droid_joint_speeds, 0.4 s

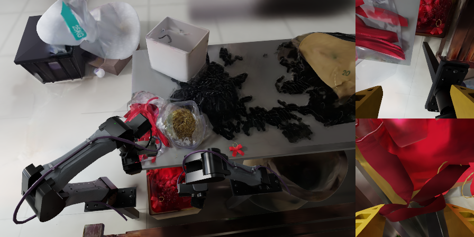R joints 87 140 40 9 0 17, 11 -80 -198, -1 -3 -100, 94 -35 0, 65. L joints -47 67 56 -80 0 33, 115 189 141, 0 1 -100, -98 -18 0, 77. Camera -186 32 915, 52 -4 -85, -9 -100 -1

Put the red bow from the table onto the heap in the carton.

[0.00, 0.00, 0.01, 0.00, 0.00, 0.00, 0.35, 0.00, 0.00, 0.00, 0.00, 0.00, 0.00, 0.17]
